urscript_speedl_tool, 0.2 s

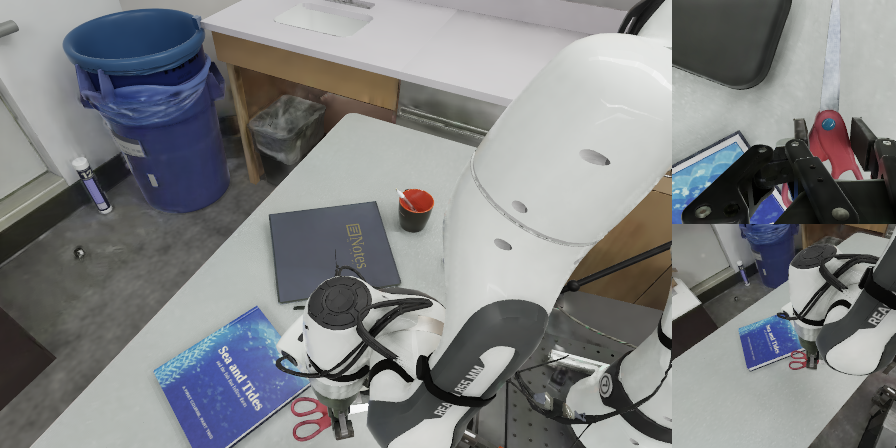R 1 727 245, 0 100 0, 19 0 -98, 33. Camera 809, 0 73 68, 100 0 0

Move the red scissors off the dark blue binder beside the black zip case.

speedl(in_tool([0.007, 0.005, 0.114, -0.01, 0.01, 0.00]), a=5)
rq_move(255)
